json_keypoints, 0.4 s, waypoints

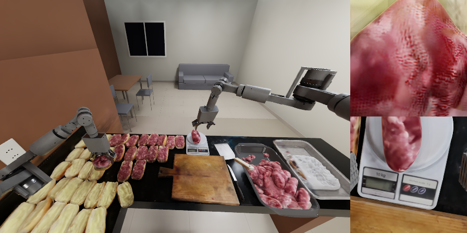R 673 -183 192, 33 3 -94, 11 -99 1, 73. L 475 387 105, -4 0 -100, -3 -100 0, 65. Base. Camera 54 1 695, 83 -1 -55, -1 -100 0
{"right": {"points": [634.1, -186.0, 305.7, 668.1, -136.3, 191.9, 678.5, -228.9, 192.7]}, "left": {"points": [480.7, 386.5, 224.9, 474.1, 344.0, 105.1, 476.7, 429.1, 105.0]}, "base": [0.0, 0.0, 0.000]}

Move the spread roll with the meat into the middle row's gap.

{"right": {"points": [634.2, -186.0, 305.7, 667.9, -134.8, 191.9, 678.6, -230.5, 192.7]}, "left": {"points": [479.4, 387.8, 193.3, 475.5, 346.7, 73.3, 477.4, 429.3, 73.4]}}
